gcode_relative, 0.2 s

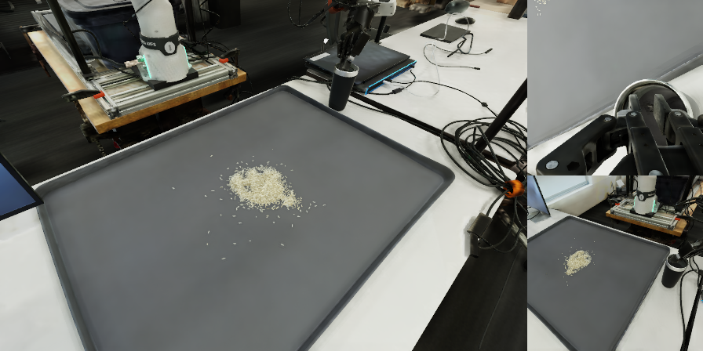R 491 358 130, 27 -59 -76, -79 32 -52, 19. Camera 924 -352 454, -52 47 -72, 65 76 3

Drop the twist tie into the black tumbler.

G91 G1 X-0.5 Y0.4 Z5.4 A0.0 B0.0 C0.0 S19.4
